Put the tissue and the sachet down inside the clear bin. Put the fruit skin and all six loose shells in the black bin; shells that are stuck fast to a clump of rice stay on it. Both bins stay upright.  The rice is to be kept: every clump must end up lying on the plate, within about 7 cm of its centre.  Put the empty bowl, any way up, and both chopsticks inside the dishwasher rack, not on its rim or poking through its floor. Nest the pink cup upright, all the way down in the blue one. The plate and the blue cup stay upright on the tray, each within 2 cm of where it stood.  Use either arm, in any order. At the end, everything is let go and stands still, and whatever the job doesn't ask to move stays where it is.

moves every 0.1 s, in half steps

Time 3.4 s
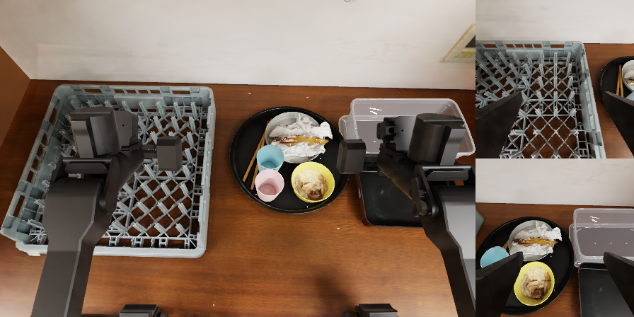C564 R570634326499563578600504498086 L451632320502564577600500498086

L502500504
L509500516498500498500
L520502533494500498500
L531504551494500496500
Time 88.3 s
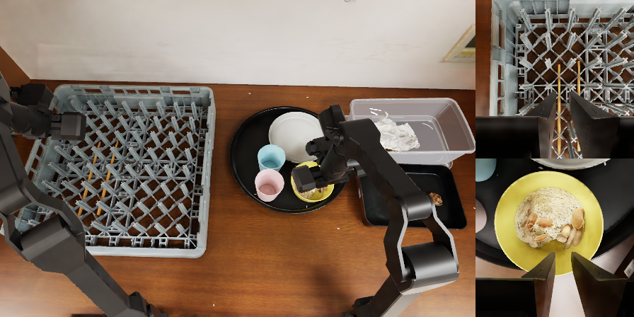C564 R554686321499600500597501524016 L390651340498591541600503498013

R423496482
R455498488
R482498497
hold
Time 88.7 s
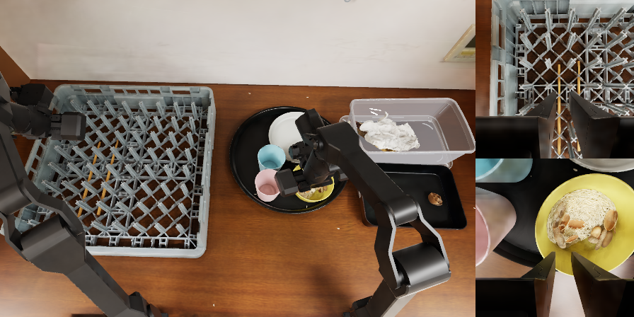C564 R546686319499600500597501524016 L390651340498591541600503498013

hold
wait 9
R498524506500498502500
R497568514498498506500
R497580514498500506500
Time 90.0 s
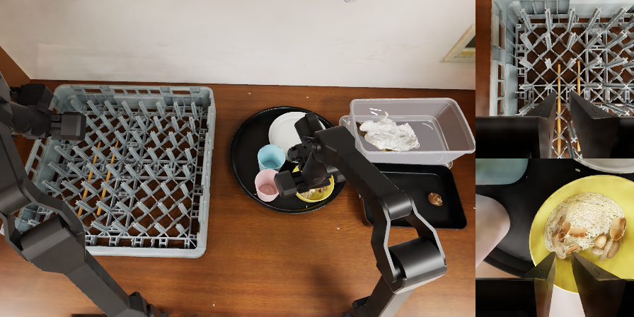C564 R546694321497600500597503525016 L390651340498591541600503498013

R498546508
R498510502
hold
hold
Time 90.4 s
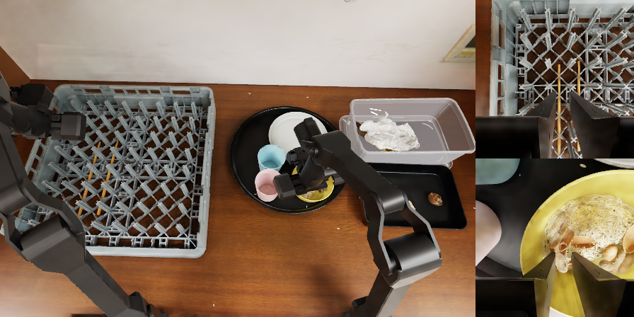C564 R545697321496600499597504525016 L390651340498591541600503498013

hold
hold
R500500500500500500489
R500500502500500500489
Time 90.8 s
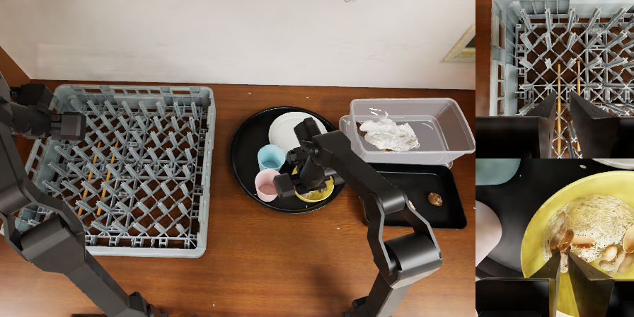C564 R545697321496600499597504525006 L390651340498591541600503498013

hold
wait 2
R500500500500500500507
R500456498
R502410498
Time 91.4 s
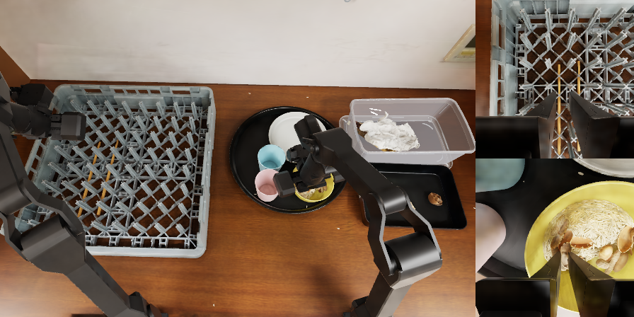C564 R545692321496600500597504525005 L390651340498591541600503498013

R500386498
R498386498502500502500
R500388500
R502386498504500500500
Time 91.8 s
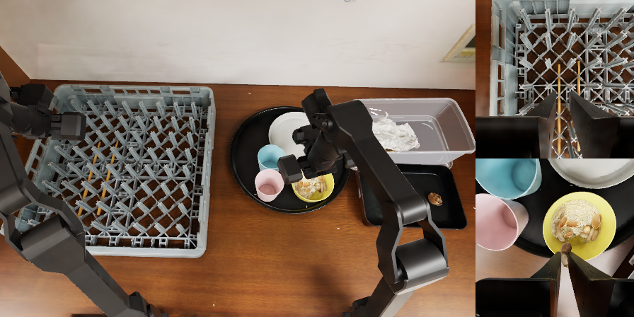C564 R545669322495600500597504525005 L390651340498591541600503498013

R500432498
R500480500
hold
hold
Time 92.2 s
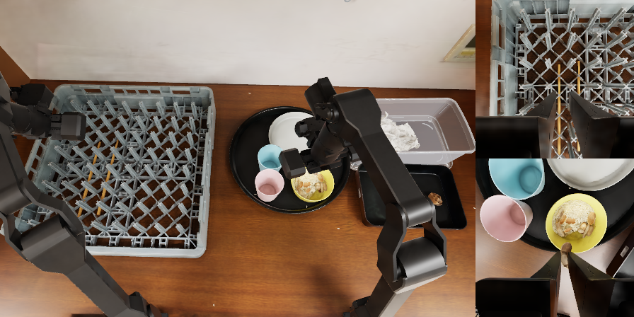C564 R545664322496600501597504525005 L390651340498591541600503498013

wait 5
R510504503
R541522510500506500500
R583542518500512498500
R623562516500518498500
